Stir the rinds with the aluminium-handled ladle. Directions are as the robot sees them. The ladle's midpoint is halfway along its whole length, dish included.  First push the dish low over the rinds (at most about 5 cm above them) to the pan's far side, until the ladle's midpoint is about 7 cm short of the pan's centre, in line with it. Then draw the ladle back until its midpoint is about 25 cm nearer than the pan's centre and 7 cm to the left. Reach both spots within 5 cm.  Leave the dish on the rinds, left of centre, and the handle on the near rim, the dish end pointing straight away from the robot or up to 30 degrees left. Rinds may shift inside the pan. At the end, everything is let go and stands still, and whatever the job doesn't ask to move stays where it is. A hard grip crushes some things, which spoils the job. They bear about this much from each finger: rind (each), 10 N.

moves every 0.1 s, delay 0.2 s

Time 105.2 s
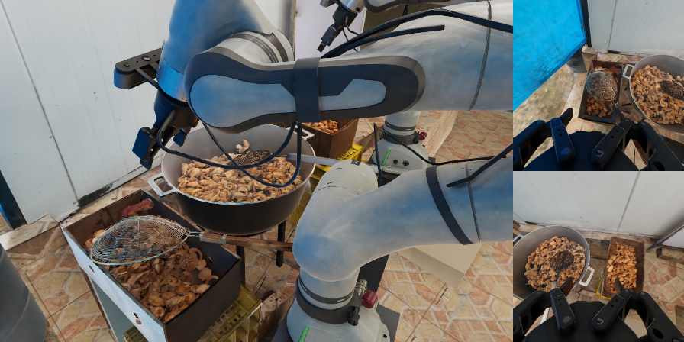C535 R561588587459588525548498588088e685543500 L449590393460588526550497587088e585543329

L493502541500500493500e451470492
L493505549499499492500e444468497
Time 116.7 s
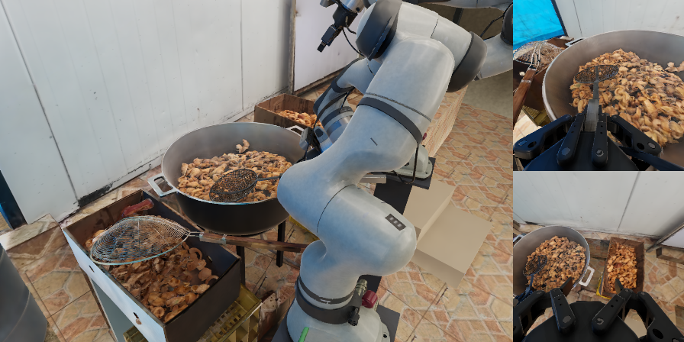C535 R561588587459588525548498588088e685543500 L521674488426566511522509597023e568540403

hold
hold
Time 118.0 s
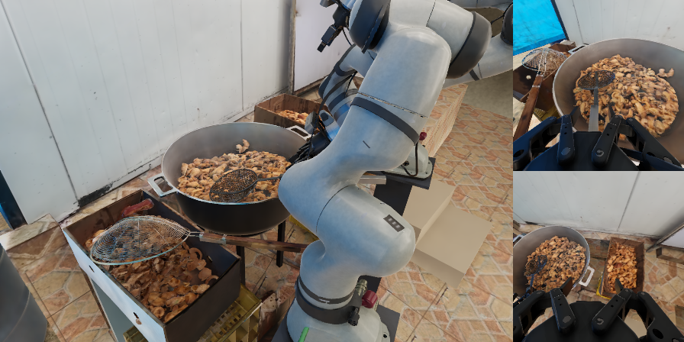C535 R561588587459588525548498588088e685543500 L525657489427567511522509597063e561531395

L500491500
L497506499
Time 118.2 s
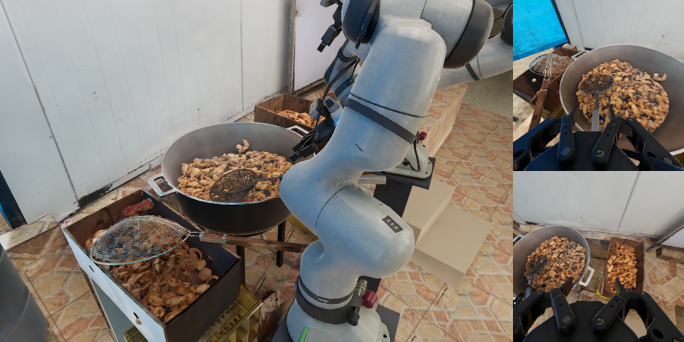C535 R561588587459588525548498588088e685543500 L528647489427567511522509597063e557527391

L499504500
hold
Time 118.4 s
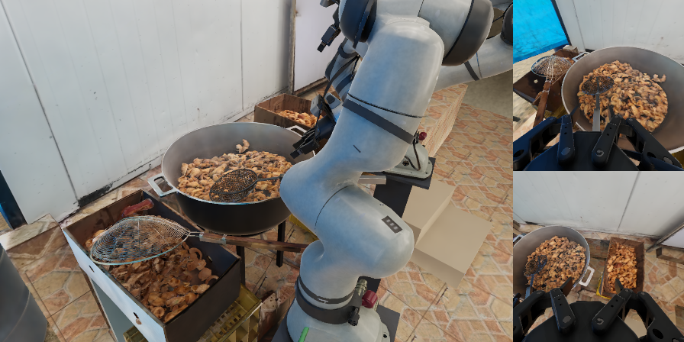C535 R561588587459588525548498588088e685543500 L527646489426567510522509597063e556526390

hold
hold
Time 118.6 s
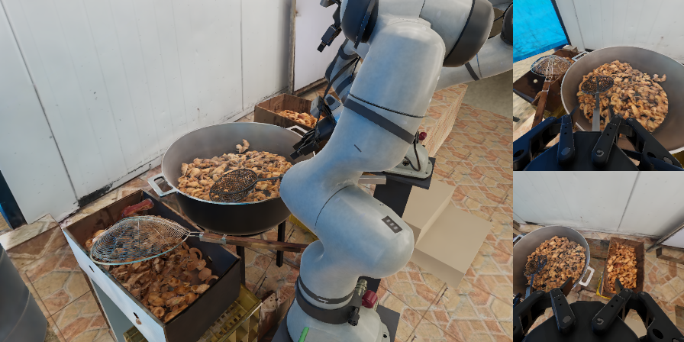C535 R561588587459588525548498588088e685543500 L527647489427567511522509597063e557527390

hold
hold
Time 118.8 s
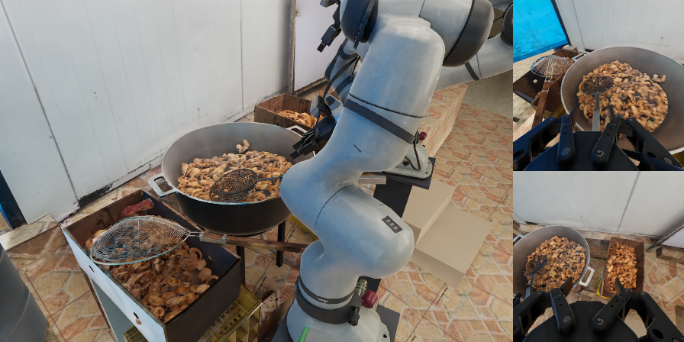C535 R561588587459588525548498588088e685543500 L527647489426567511522509597063e556527390

hold
hold
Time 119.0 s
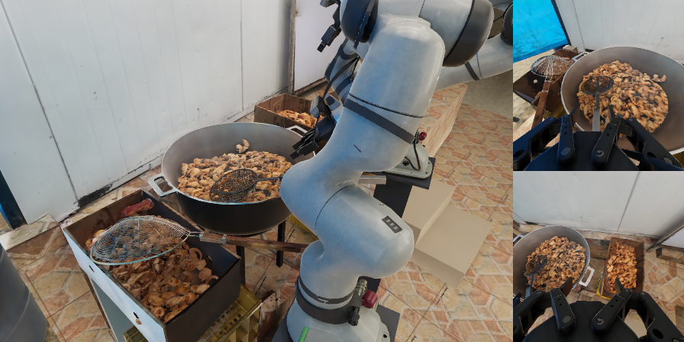C535 R561588587459588525548498588088e685543500 L527647489426567511522509597063e556527390

hold
hold
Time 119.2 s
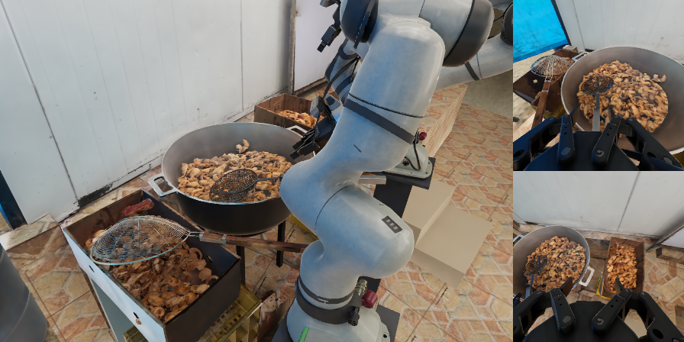C535 R561588587459588525548498588088e685543500 L527647489426567511522509597063e556527390

hold
hold
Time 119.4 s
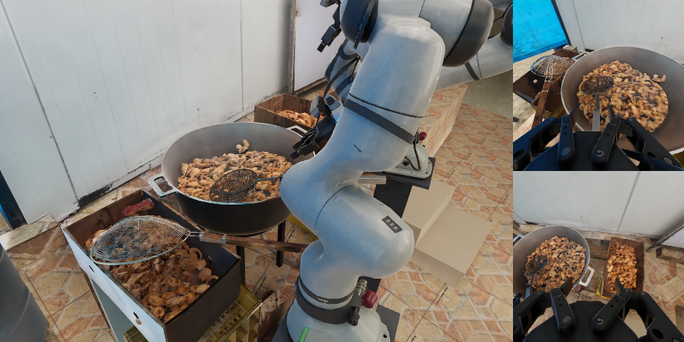C535 R561588587459588525548498588088e685543500 L527647489426567511522509597063e556527390

hold
hold
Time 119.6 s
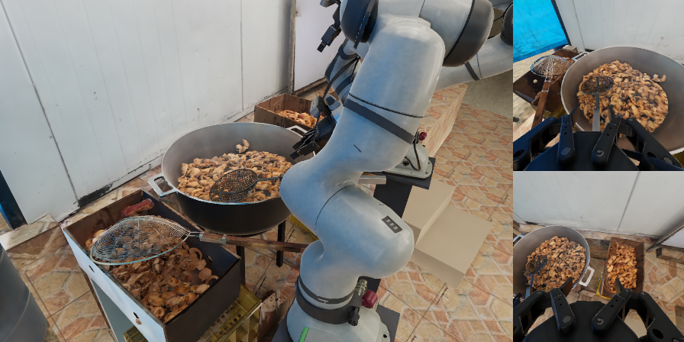C535 R561588587459588525548498588088e685543500 L527647489426567511522509597063e556527390

hold
hold
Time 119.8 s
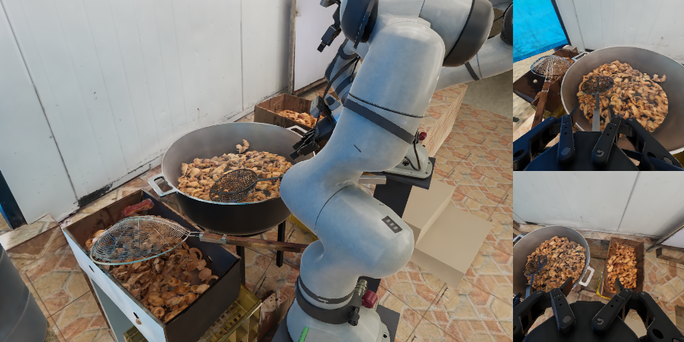C535 R561588587459588525548498588088e685543500 L527647489426567511522509597063e556527390

hold
hold
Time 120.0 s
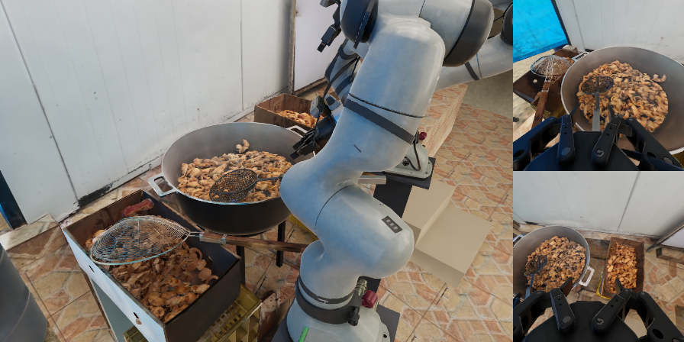C535 R561588587459588525548498588088e685543500 L527647489426567511522509597063e556527390

done
